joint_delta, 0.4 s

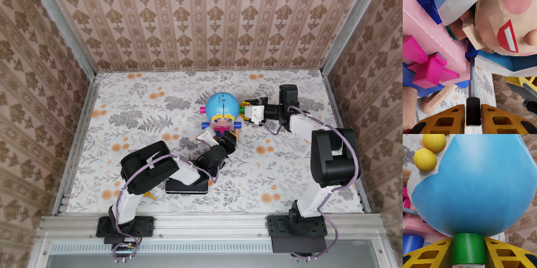R joints 4 100 57 4 -56 -83, 406 -133 154, 37 86 -36, 71 0 71, 24. L joints -61 117 49 55 -33 -72, 323 -84 102, 87 -44 -21, -1 -44 90, 11. Camera -154 6 958, 49 2 -87, 0 -100 -3

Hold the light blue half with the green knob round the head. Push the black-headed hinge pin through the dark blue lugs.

R500499498503500500476 L520514507526529486489
